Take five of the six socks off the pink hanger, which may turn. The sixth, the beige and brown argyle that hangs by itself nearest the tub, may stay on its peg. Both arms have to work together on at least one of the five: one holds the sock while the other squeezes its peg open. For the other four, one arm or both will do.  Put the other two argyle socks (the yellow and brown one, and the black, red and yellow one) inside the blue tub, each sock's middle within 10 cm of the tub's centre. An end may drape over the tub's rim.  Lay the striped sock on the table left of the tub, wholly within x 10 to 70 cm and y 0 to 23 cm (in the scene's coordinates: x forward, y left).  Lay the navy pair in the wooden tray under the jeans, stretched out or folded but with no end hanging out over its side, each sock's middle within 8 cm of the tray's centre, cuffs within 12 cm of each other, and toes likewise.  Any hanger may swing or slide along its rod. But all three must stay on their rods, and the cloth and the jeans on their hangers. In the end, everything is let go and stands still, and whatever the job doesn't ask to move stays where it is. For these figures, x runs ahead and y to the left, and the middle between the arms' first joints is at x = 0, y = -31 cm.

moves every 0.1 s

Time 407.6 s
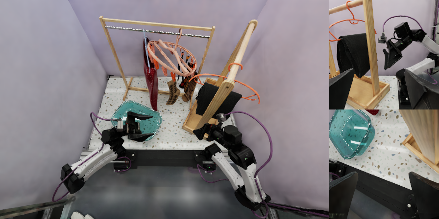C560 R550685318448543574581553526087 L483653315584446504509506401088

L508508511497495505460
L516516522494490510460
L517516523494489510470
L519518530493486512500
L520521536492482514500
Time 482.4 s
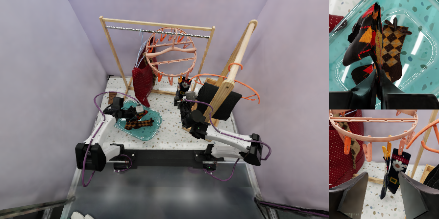C560 R524653362491483598600498509052 L452716355563572531534511406005

L514534493499503510538
L513535494500502510538
L513532494500502509532
L508523497499500506500
L502511503500498503500
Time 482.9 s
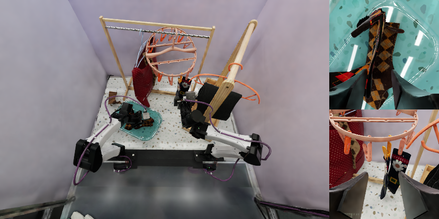C560 R524653362491483598600498509052 L456725351556577529528515405042

L495493501496491499500
L490480494492485495500
L490479492492486495500
L489468491492483493500
L491466487489482491500
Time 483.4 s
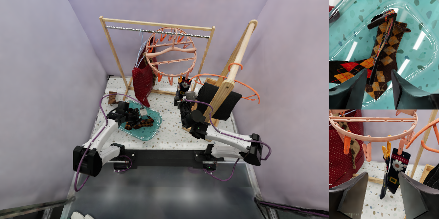C560 R524653362491483598600498509052 L452718352554576536542512410042

L493475487488486493500
L510475492491487489540
L526478494493489487540
L531479497495490486533
L539478505500492486506
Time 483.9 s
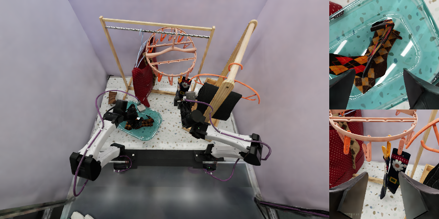C560 R524653362491483598600498509052 L455710349557572539556501417084

L542480514504492487500
L547482518507493487500
L537486517506494490500
L537490519506494490500
L538493519505493490500
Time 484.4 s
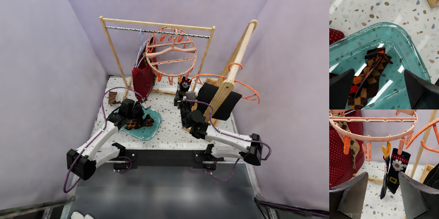C560 R524653362491483598600499509052 L469703353563561547560500420086

L546494519506495489500
L537495516505495491500
L537493519506494490500
L540491520507494490500
L547491519508495489500
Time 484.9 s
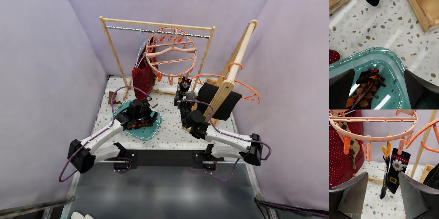C560 R524653362491483598600499509052 L483701357567552553562500421086

L539493516507496491500
L537490521509495489500
L538489526510494487500
L545490528511495485500
L536493521509496488500
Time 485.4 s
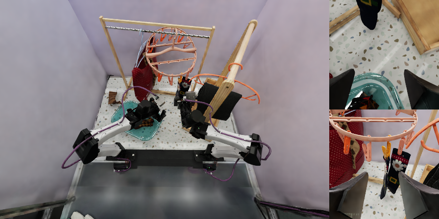C560 R524653362491483598600499509052 L496700363570540559564500423086

L532493527511496486500
L530492533513496484500
L530495536513497484500
L529498540514497484500
L527494542516497482500
